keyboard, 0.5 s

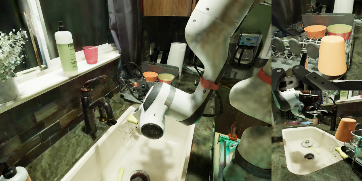R 94 357 711, 12 9 99, 99 8 -13, 88. Camera 521, 0 45 90, 100 0 0

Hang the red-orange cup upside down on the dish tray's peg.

-
